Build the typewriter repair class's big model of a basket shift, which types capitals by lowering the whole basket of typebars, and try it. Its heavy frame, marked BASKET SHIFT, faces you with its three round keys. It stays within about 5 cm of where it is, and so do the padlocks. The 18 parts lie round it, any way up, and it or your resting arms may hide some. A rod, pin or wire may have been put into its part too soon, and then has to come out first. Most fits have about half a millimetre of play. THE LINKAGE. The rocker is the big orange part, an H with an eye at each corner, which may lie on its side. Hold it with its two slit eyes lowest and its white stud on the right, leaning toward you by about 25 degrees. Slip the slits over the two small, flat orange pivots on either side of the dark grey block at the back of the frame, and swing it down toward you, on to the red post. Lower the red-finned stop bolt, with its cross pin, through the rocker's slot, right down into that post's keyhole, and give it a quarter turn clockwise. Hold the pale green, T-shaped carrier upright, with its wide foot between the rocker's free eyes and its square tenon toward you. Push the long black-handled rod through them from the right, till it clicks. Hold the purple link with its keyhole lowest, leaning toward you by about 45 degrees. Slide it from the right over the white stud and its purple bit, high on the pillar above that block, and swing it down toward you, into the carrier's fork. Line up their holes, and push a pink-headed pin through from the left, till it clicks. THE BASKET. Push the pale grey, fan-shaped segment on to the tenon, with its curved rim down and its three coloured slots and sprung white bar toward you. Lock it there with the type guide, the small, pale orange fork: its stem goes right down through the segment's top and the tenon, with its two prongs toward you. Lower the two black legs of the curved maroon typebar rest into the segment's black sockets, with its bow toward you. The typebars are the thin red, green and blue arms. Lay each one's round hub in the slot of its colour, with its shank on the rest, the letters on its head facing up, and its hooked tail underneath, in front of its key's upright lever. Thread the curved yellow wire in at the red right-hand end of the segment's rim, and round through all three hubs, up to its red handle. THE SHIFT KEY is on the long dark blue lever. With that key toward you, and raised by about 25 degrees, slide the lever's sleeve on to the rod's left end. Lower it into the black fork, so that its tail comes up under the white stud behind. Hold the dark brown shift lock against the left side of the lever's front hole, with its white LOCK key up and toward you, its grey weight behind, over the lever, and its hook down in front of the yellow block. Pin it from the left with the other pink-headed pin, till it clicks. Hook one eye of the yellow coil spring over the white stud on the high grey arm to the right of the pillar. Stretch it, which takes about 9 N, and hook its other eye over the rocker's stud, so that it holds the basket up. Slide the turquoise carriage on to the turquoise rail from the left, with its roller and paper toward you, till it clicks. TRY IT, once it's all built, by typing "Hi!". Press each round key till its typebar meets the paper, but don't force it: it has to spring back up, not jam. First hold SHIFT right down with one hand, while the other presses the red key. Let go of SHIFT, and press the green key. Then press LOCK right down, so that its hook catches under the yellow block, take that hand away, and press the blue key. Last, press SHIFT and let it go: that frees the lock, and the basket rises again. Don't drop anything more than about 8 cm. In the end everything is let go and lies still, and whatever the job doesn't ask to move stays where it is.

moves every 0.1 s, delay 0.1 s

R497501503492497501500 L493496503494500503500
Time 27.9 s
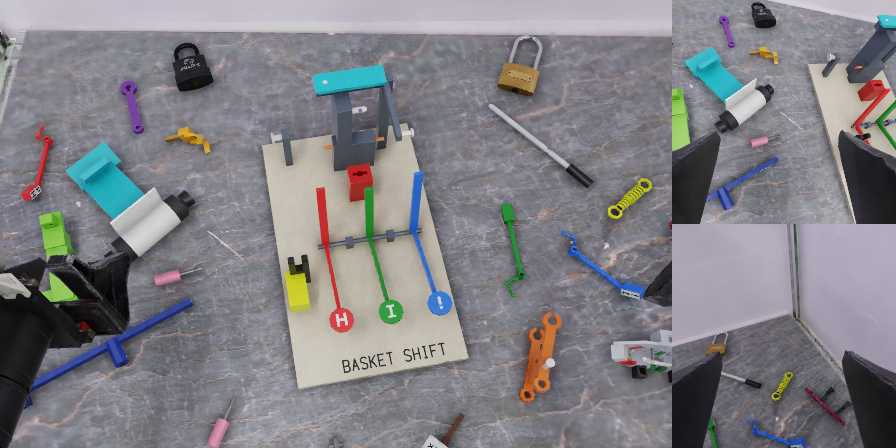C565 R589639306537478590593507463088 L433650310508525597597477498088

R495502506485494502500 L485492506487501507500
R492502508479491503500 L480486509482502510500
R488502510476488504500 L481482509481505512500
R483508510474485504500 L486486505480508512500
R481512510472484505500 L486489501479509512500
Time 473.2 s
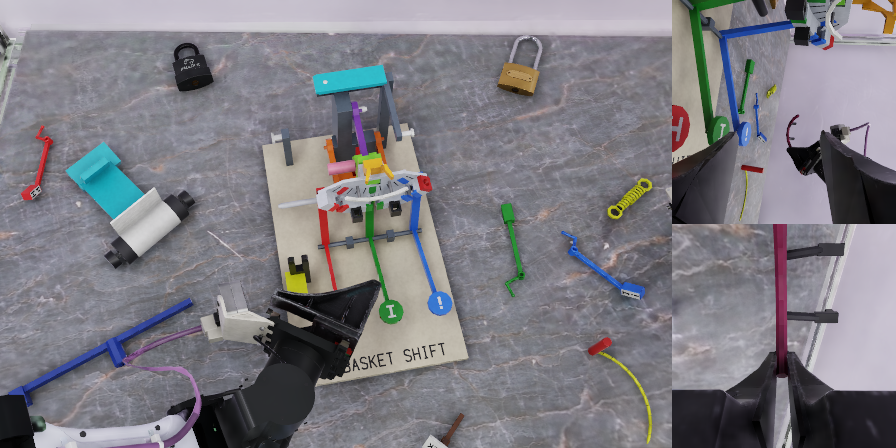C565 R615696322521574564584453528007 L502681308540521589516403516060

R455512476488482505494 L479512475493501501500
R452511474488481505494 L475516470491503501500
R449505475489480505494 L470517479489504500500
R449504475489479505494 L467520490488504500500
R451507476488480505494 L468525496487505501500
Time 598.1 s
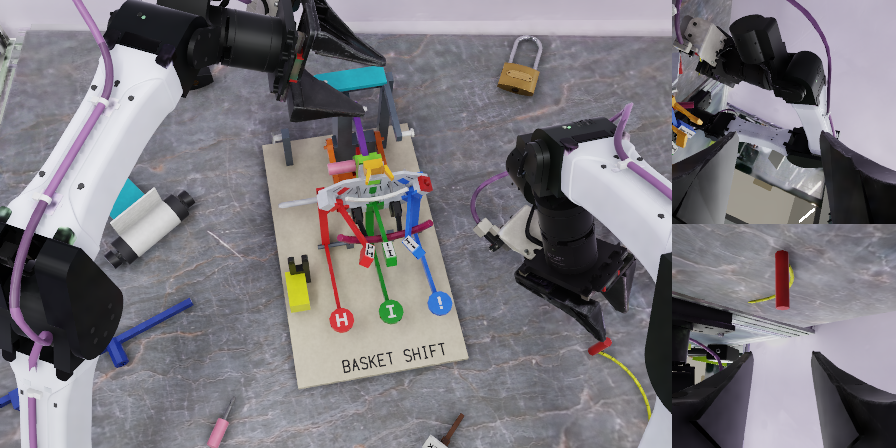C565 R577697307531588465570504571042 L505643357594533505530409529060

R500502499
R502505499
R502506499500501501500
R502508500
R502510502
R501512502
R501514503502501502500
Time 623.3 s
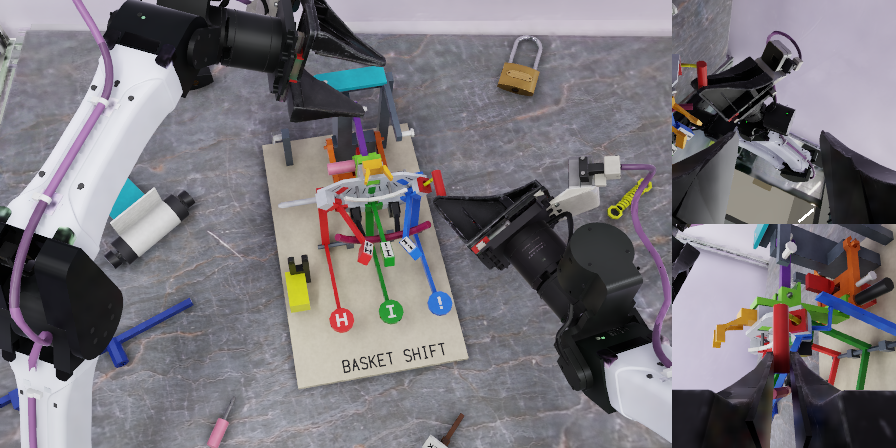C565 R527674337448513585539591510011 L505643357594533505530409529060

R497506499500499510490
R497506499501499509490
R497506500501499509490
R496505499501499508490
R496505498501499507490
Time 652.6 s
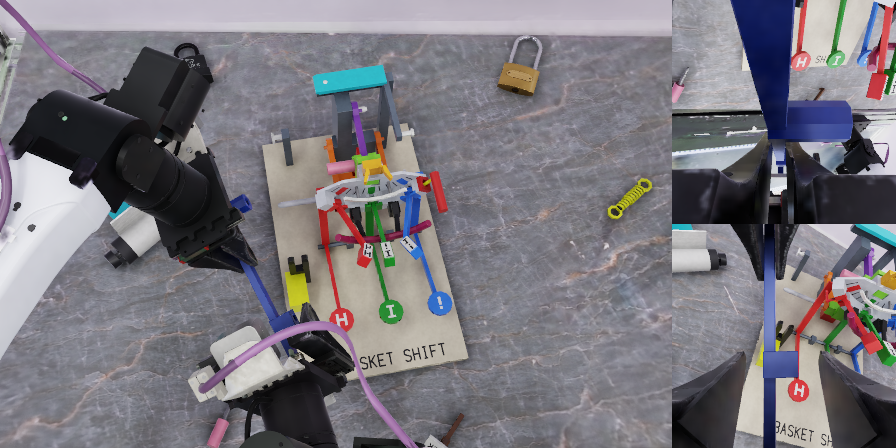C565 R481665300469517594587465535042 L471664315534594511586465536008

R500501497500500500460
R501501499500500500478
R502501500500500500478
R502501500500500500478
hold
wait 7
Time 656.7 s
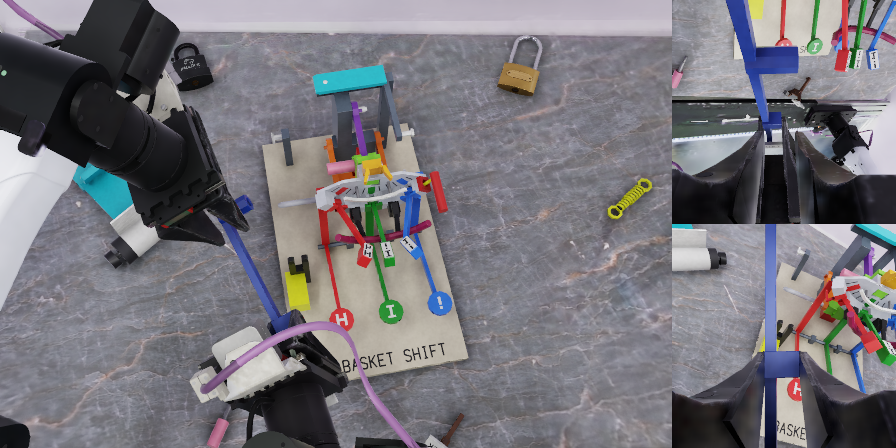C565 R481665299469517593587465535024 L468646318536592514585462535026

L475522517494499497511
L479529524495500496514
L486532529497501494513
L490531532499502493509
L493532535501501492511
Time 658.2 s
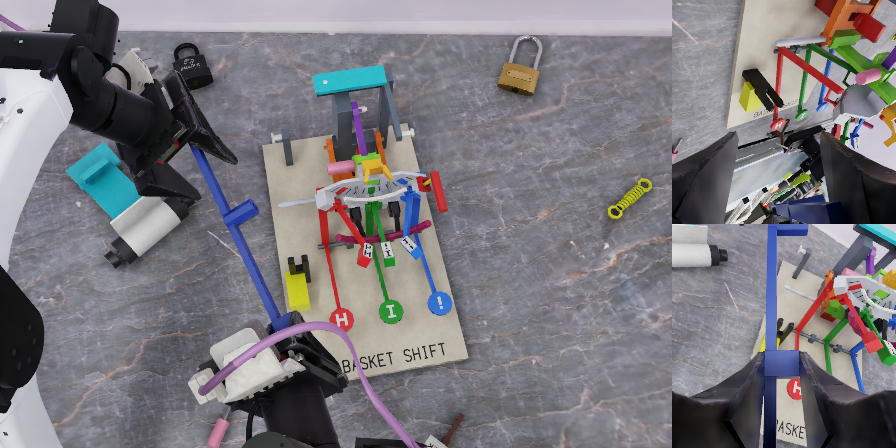C565 R481666299468518593586464536024 L459677349557581513571443542060

L529537524500496492500
R492500486498500503490 L523530517500497495500
R483499471496499506490 L517525511499498498500
R476499457493498507490 L510523505498498501500
R479499464494498505490 L507518501497498501500
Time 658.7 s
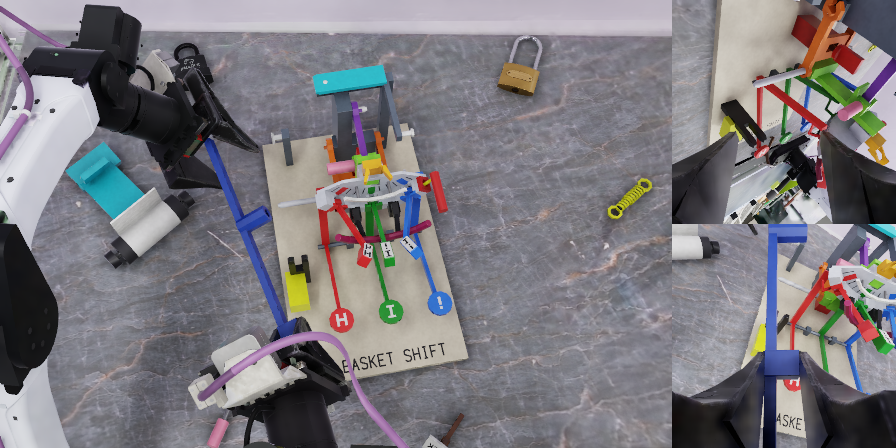C565 R480665294470518594587466534024 L465683356563576517565437543060

R482510467490499501490 L506514500498499502500
R489527473488502494490 L506511499
R488535471486502490490 L505509498
R489541474481503490490 L503507498
R493544481477504490490 L500503499
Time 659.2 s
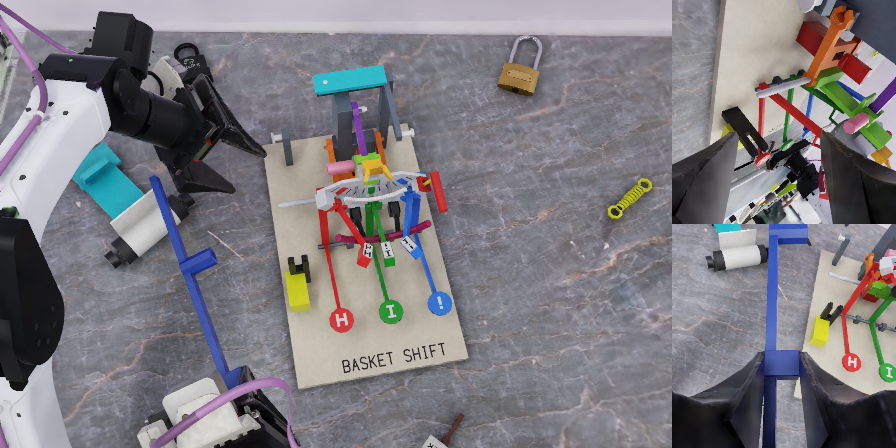C565 R467663281466526591590482539024 L466687355562577516566439544060

R499546501473506490490
R504549515471507490490
R512549531472508490490
R515546538473509490490
R514540530476506491490
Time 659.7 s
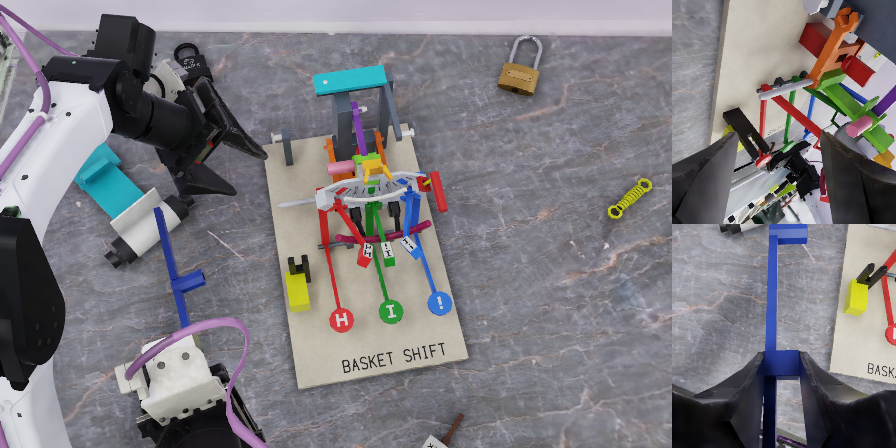C565 R463672289474549583594494533024 L466687355561578516566439544060

R513535528478504491490
R513533527479503492490
R514533531479504492490
R515532535480505492490
R516531536480504492490
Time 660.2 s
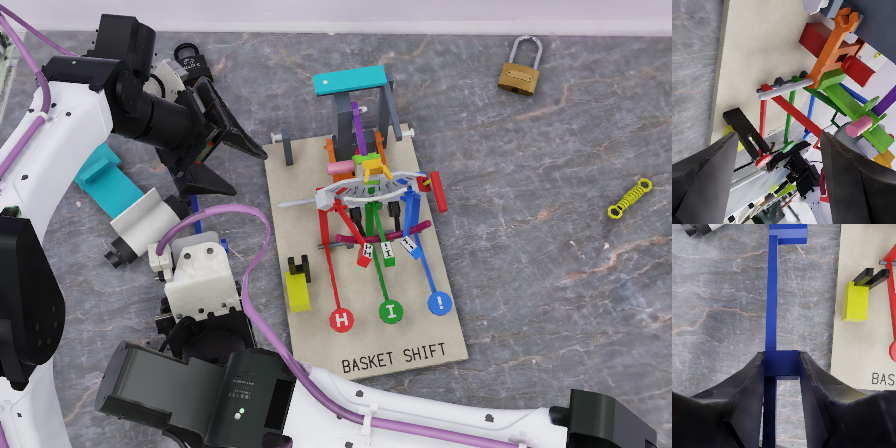C565 R464677305481563575597502523024 L466687355561578516566439544060

R516529525483502491490
R515527520484501491490
R515525515486500491490
R514524511487499491490
R515524508487498491490
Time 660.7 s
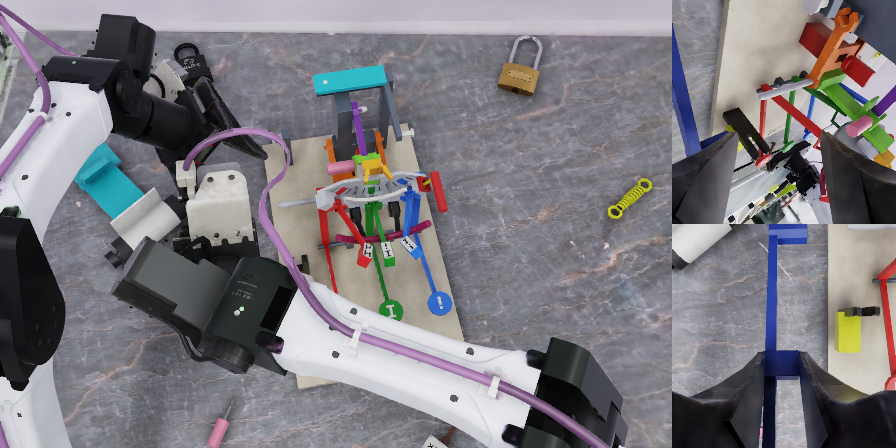C565 R465679319484570570599506516024 L466687355561578516566439544060

R517524508488498490490
R516522504489498491490
R518523499488497491490
R519524494488496490490
R520524493488496491490
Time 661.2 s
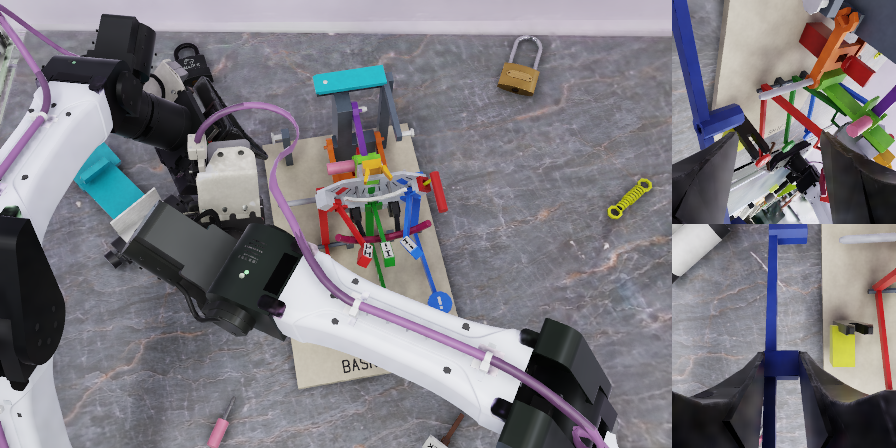C565 R466681323486573567599506514024 L466687355561578516566439544060

R521524494489496491490
R522524493489497491490
R521523492489497491490
R520520491490497491490
R520518491491497492490
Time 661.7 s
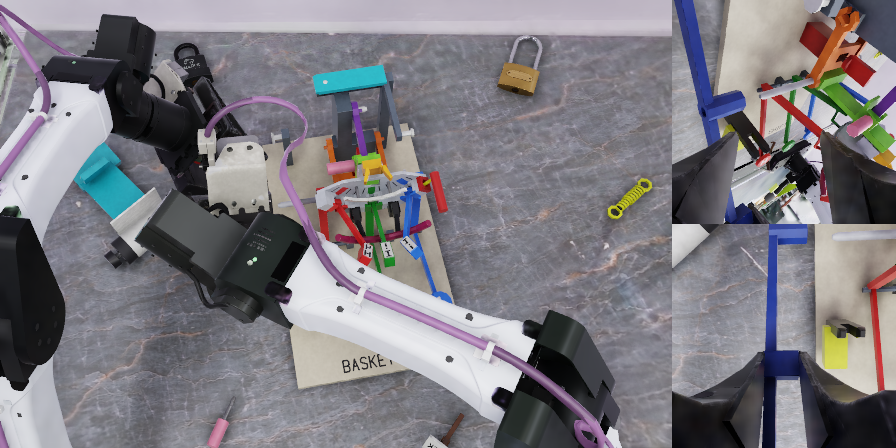C565 R468683325486576564599506514024 L466687355561578515566439545060

R520518490492497492490
R519517490492497492490
R518514490492497492490
R518512490492497492490
R518512490492497493490
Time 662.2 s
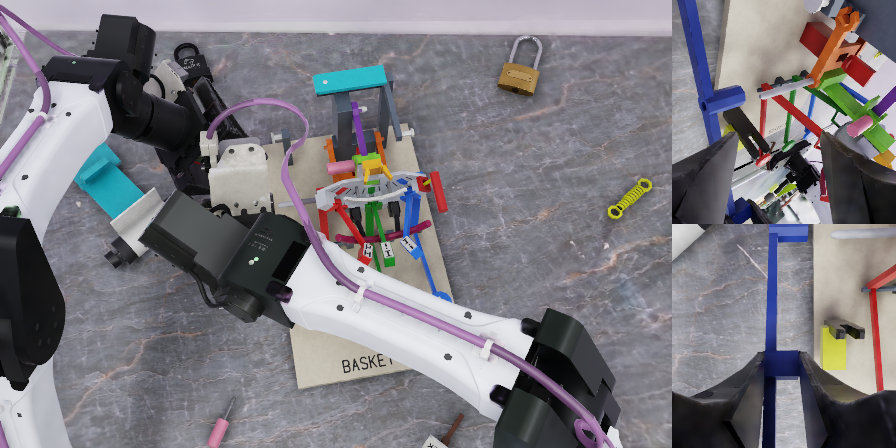C565 R469684325487576564599505515024 L466687355561578515566439545060

R518512490492497493490
R518512490492498493490
R516510490493498493490
R513508491495499494490
R510507492496499495490
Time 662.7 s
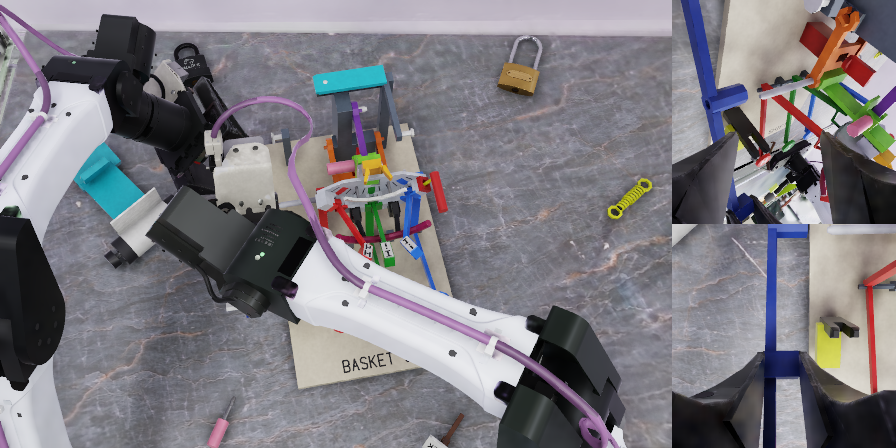C565 R471685324487578561599504517024 L466687355561578515566439545060

R508507493497500495490
R506505495498500497490
R503503498
hold
hold
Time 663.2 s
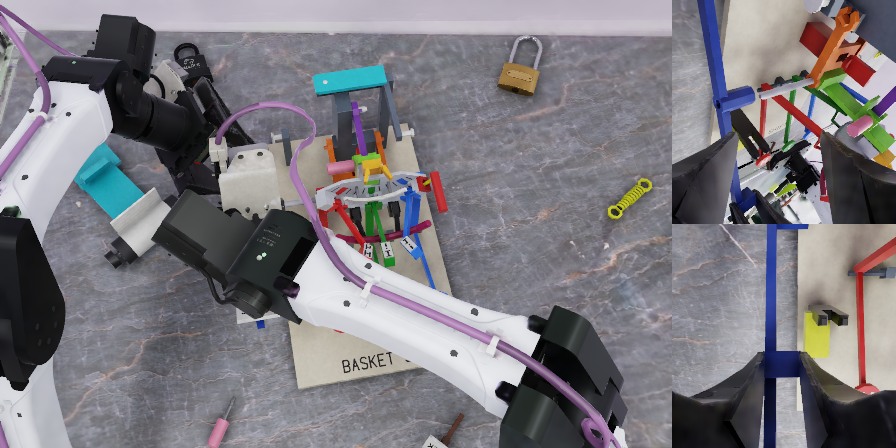C565 R473687322490581558598500517024 L466687355561578515566439545060

R498500501
R498500501
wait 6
R499500499502500500490
R499500497504499500490
R500501497506499500490
R500498499508500501490
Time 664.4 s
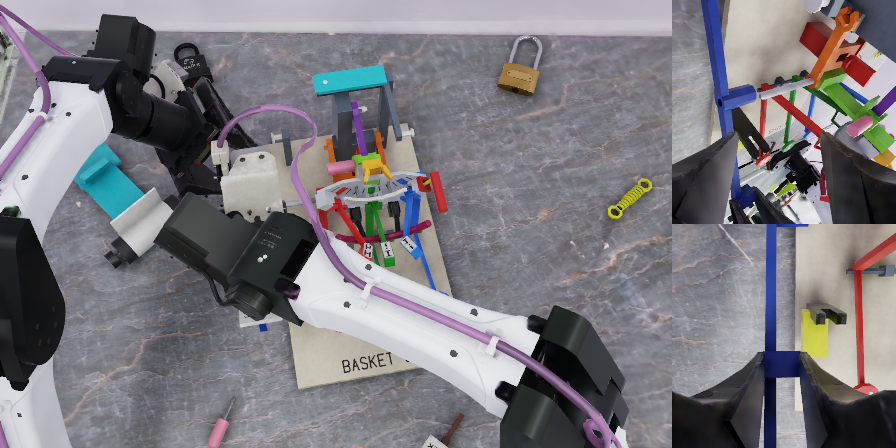C565 R475689322491581558599499517024 L466687355561578515566439545060

R498494501508500502490
R497491503508500502490
R498489505507500503490
R499488507506501503490
R498487507506500503490
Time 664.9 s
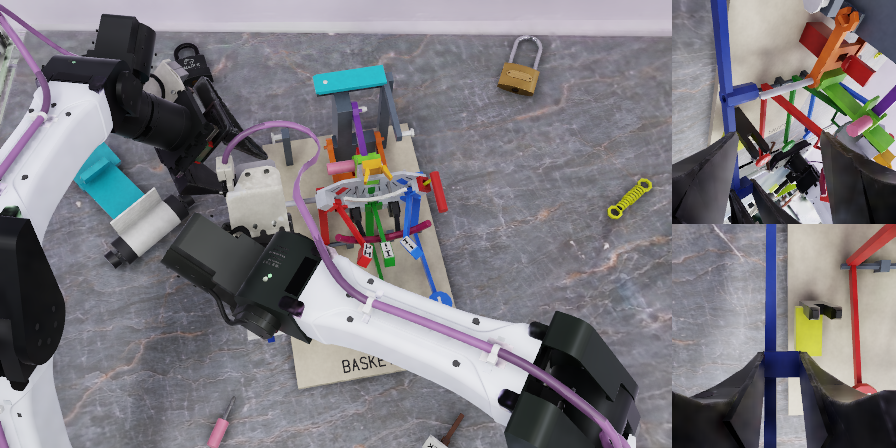C565 R476691320492579561598497517024 L466687355561578516566439545060

R496486508505500503490
R495486507505500503490
R495486507505500503490
R494486506505500503490
R495486507505500503490
R495486507505500503490
R495486507505501504490
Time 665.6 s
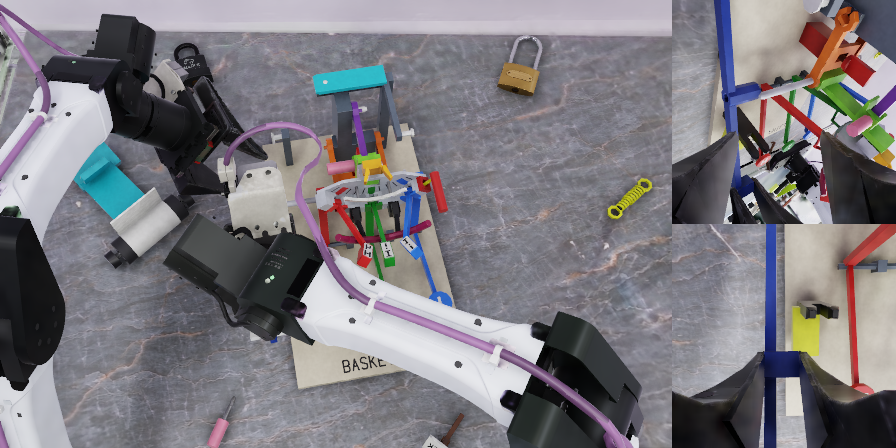C565 R477691321492579561598496517024 L466687355561578516566439545060

R494487506504500504490
R494488505504500504490
R495491505503500504490
R494491504503501504490
R495491504503501504490
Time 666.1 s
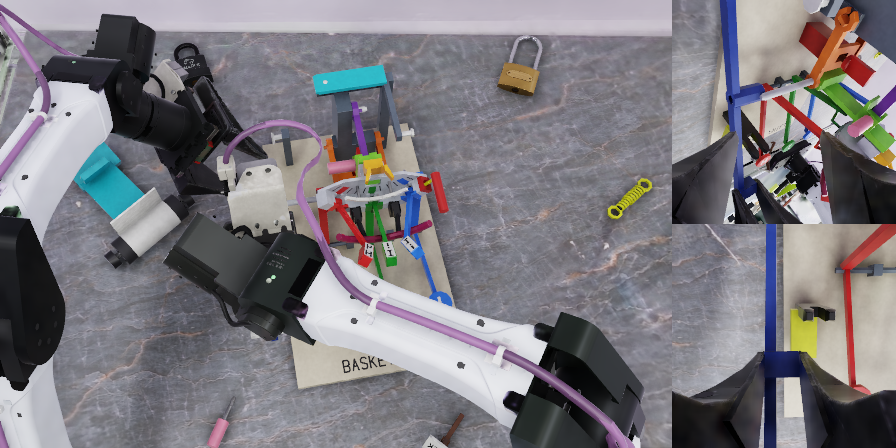C565 R477690321492578562598496518024 L466687355561578516566439544060

R494491504503501503490
R495492504503501503490
R495492504503501503490
R495492504502501503490
R496493504502501503490
R496494503502501502490
R497495503
R497496503
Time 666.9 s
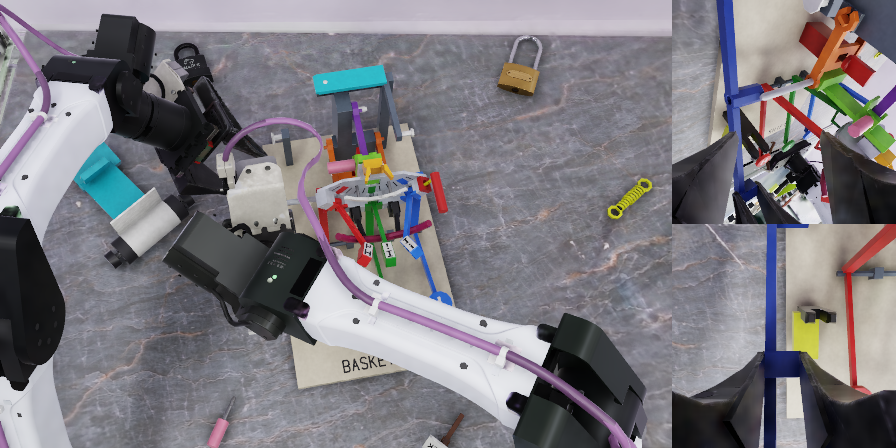C565 R476688322491577563598498517024 L466687355561578516566439544060

R498498502
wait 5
R504511493496499496490
R507519487494498492490
R510525482492497490490
R510524483492497490490
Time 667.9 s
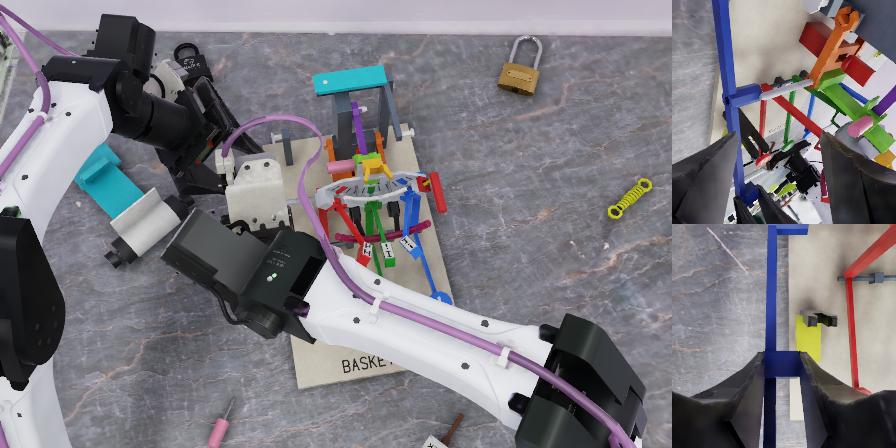C565 R475687322490576564599498517024 L466687355561578516566439544060

R509521486493498491490
R508518489494499493490
R509516493495499494490
R510518493494499494490
R510517492493499495490
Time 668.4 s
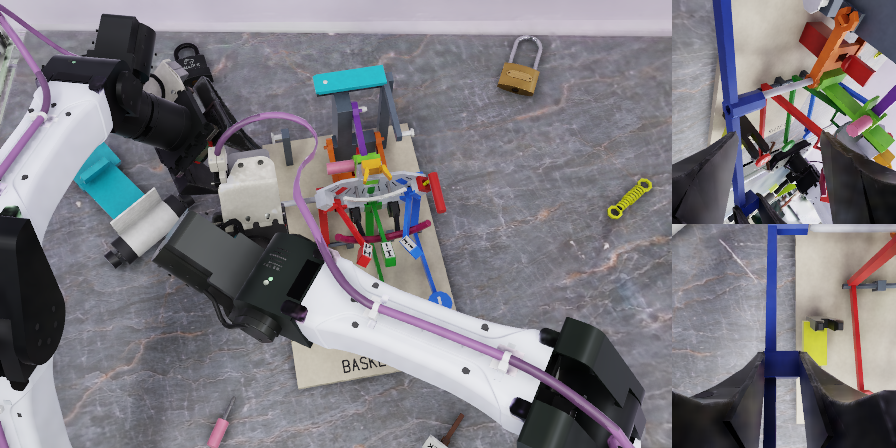C565 R473684323488573568599500516024 L466687355561578516566439544060

R511516492494499495490
R510515492493499495490
R510514491493499496490
R511517490492498494490
R512520488492498493490
